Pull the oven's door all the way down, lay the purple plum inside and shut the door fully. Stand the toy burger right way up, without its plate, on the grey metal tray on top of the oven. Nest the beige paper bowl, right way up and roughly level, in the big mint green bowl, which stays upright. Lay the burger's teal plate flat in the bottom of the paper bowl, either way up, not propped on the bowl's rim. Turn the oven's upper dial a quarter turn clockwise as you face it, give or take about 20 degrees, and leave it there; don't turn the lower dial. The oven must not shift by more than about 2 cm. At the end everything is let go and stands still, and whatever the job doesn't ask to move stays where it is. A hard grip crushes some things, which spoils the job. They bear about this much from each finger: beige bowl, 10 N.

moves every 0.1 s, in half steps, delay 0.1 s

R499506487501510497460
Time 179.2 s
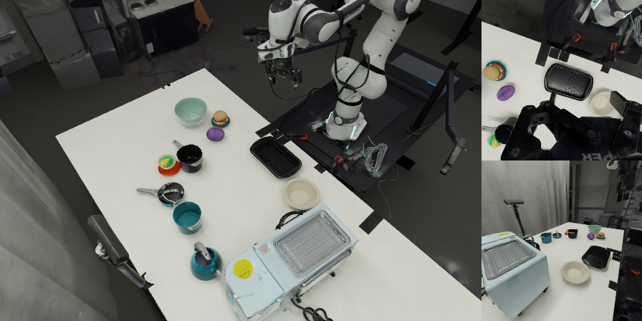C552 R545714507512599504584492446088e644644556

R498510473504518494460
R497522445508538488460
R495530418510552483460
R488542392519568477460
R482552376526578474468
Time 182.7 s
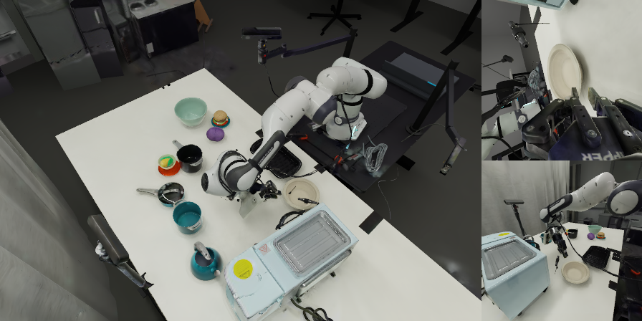C552 R541790430582554518447584488024e568707484

R500496500
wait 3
R514506503
R526516506
R542528509
R556540510
R558538511
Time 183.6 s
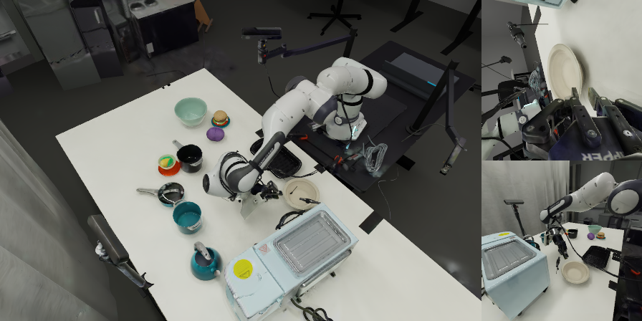C552 R544793430583553519448585490024e569706483

R555532512
R547524513
R538520515495498504500
R532518515495500504500
R529518514495498504500
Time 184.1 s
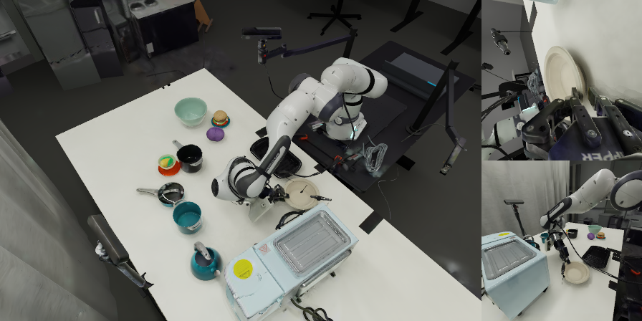C552 R551798431583552519449585491024e572702481

R524514512493498505500
R518510508493498505500
R513504505493498505500
R509504507493498505500
R509504505493496505500
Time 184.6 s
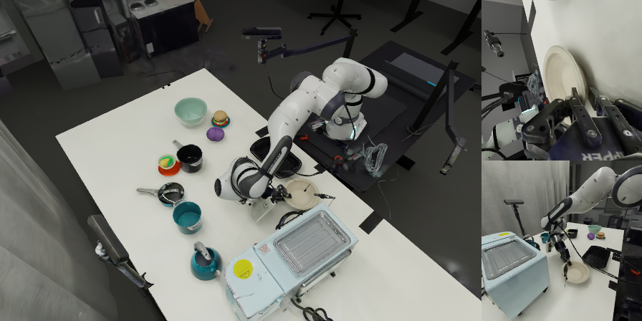C552 R553800432583552519449585492024e573699481

R507506506493496505500
R509504505495498504500
R510504509
R511504511
R506506508
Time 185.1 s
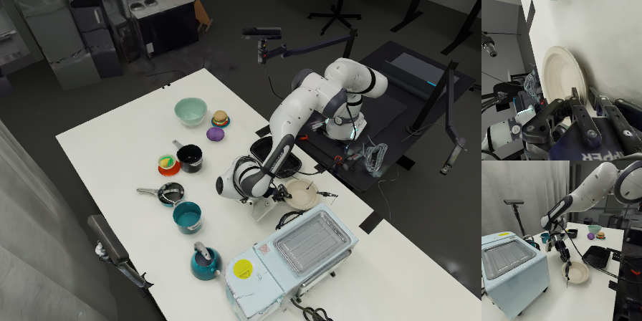C552 R554800432582555518447584488024e574696481

R502504506
R499504503
hold
R497504499
R497504499
R497504499
R497504499
R497504499
R497504499
R497504499
R497504499
R497502499
hold
R497502499500500500489
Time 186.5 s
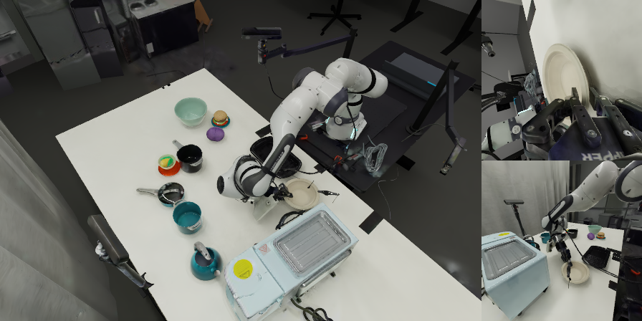C552 R555800433582554518447584488024e575695481

R497502499500498500489
R497500499500498500490
hold
R497494499
R497494499
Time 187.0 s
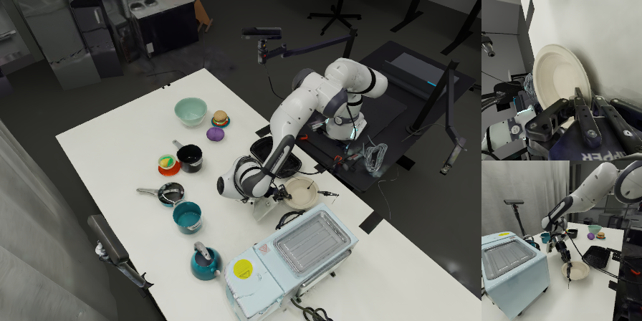C552 R554801433582554518447584488013e574696481

R500494500
R502496504
R503496503
R503496503
R508482503
R510470504
R510452504
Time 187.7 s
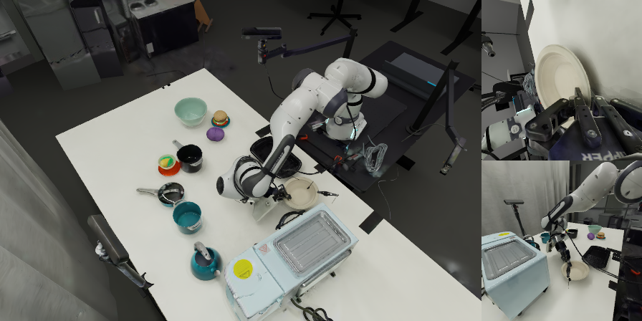C552 R554800432582555518447584488013e574695481

R512436504
R512418504
R513408505
R514414507
R515426509
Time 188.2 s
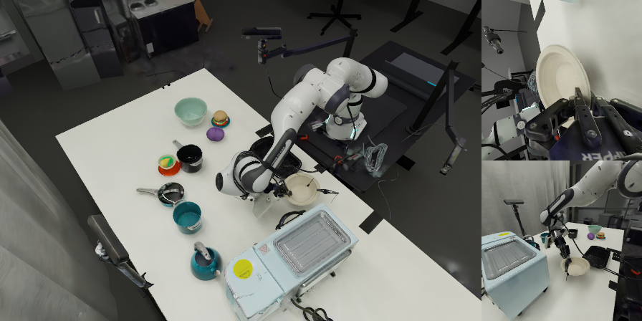C552 R554789431582555519447584486013e575691482

R515450511504504500500
R518470512506504500500
R518484512506504500500
R516488513506504500500
R515488511506504500500
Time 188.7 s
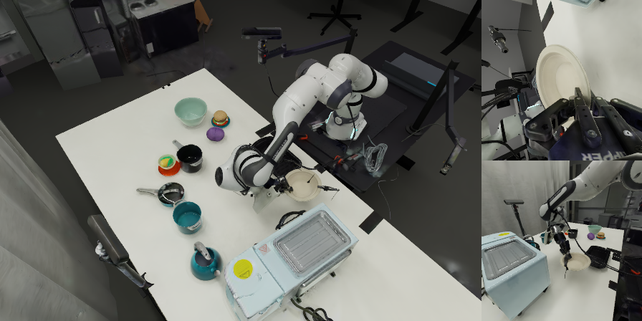C552 R554784432582555519447584486013e577687483

R515488509504504500500
R511488506
R508490503
R504494500
hold
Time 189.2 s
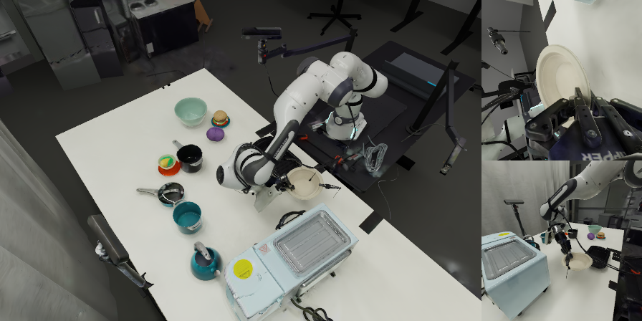C552 R556782433582554519448584488013e577685484

R499504498
R497508497
R496508495
R495508493
R495506493
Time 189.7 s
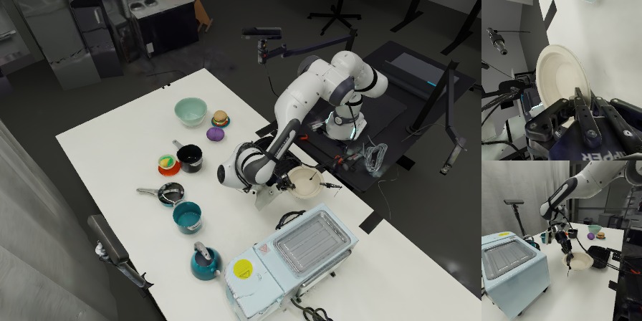C552 R556782434582554519447584489013e578684484

R498506494
R498504496
R500504496
R500502496
R500502496
R489496509499496498500
R476490521499492498500
R453474543497482499500
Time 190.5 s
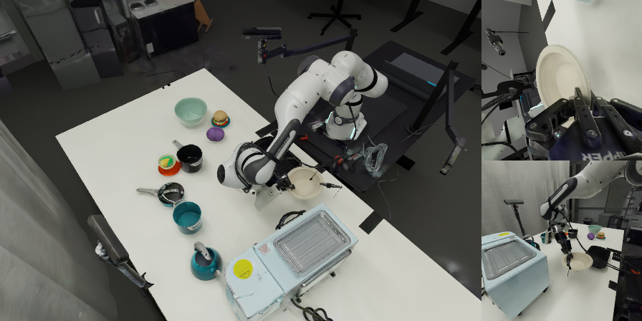C552 R555782433581555519446584488013e578685484

R432460567497472499500
R406444592499460498500
R387436609499452498500
R372440621499448498500
R366448626499446498500
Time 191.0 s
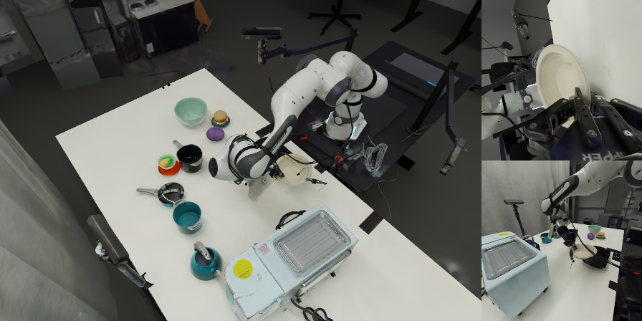C552 R540774449575557534448582475013e575686486

R365460629499444498500
R363468630500444496500
R365472629500444496500
R365474629500446496500
R365476629500446496500
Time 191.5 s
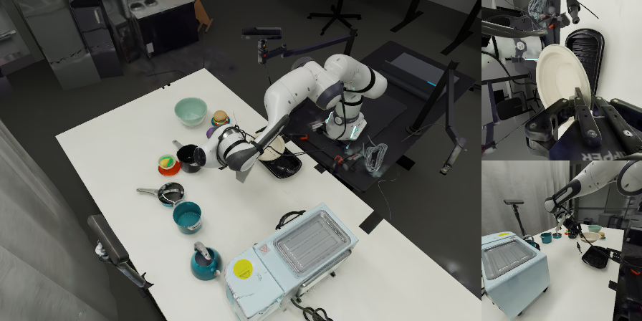C552 R516768473558559556458581458013e570690488

R362480628499446498500
R358486627499446498500
R360488628499444498500
R364492631499444498500
R369494634499446498500
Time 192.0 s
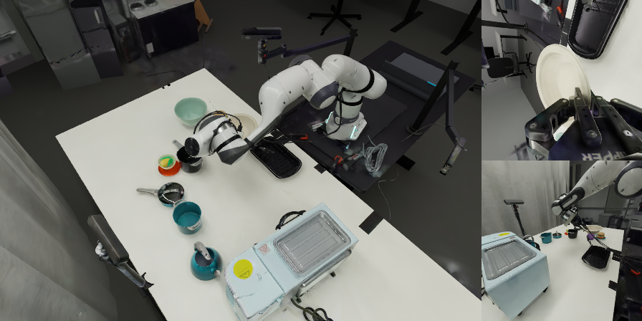C552 R489766496536560571473580446013e568690492

R374492636497446497500
R378488634497446497500
R380490635496446495500
R383492632496446495500
R388502628496446495500
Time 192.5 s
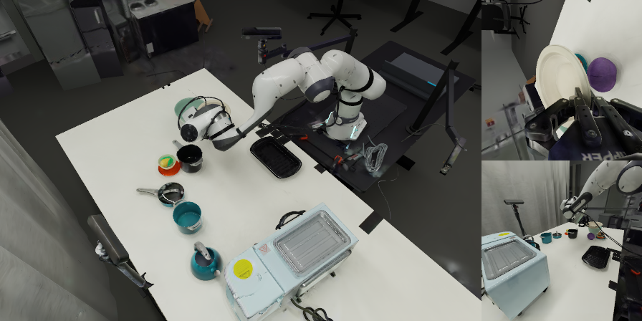C552 R463767520510562578491578438013e565687499

R391512625494448496500
R405516610496452495500
R416516597496458495500
R438510571498466494500
R455504549498472496500
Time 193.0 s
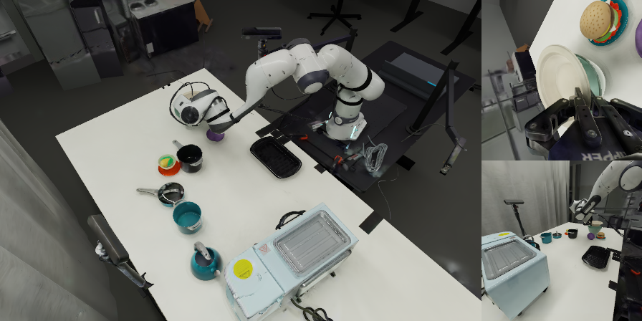C552 R444772541489565575507576435013e562685507

R474498526500480496500
R489494511503486497500
R498492505503492497500
R502492504503494497500
R502492504503494497500
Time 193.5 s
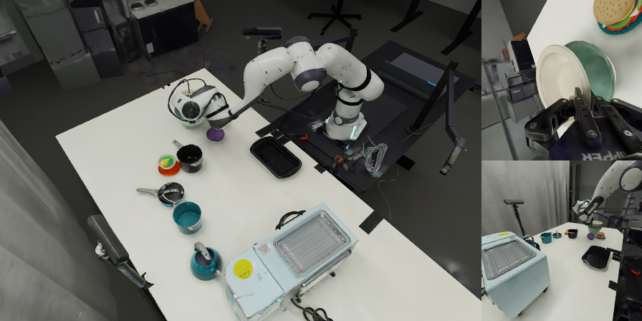C552 R440773543485566574511575435013e561685510

R502492504503494497500
R503492503501494497500
R504494500
R504496500
hold
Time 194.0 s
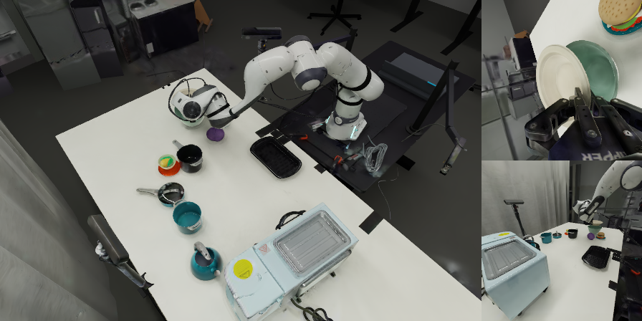C552 R440771544483565574514576437013e562684510

hold
hold
R497504503
R496502502
hold
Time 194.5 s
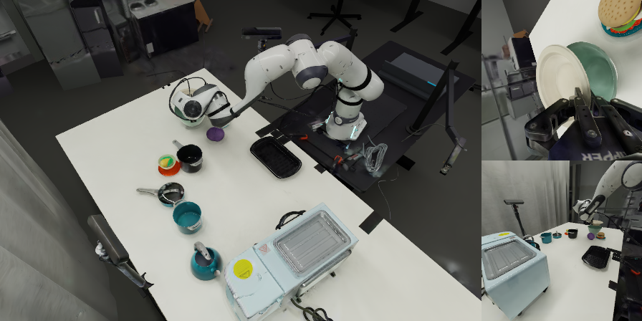C552 R441771544483566574514576436013e562683510

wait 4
R498514501
R498526501
R499542498490502497500
R500556496481502495500
R502558495478502494500
